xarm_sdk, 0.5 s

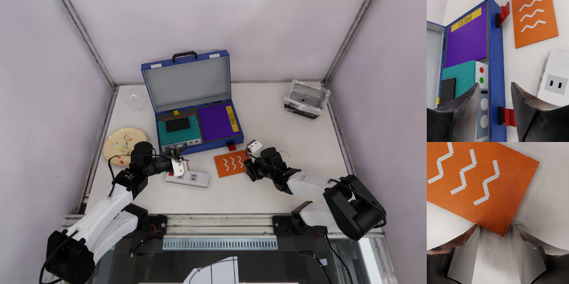R 235 -141 19, 59 48 -65, 63 -78 -1, 41. L 230 130 154, 45 -82 -35, -78 -16 -61, 37. Camera -179 -3 962, 50 3 -86, 0 -100 -3
right.set_servo_cartesian([234.9, -140.6, 18.9, -179.5, -49.7, 38.6])
right.set_gripper_position(410)
left.set_servo_cartesian([230.0, 130.3, 154.4, -120.0, -45.3, -128.9])
left.set_gripper_position(374)

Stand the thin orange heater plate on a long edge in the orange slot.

right.set_servo_cartesian([234.1, -142.3, 14.0, -179.5, -49.5, 39.4])
right.set_gripper_position(422)
left.set_servo_cartesian([229.9, 130.4, 154.1, -120.1, -45.3, -128.8])
left.set_gripper_position(366)
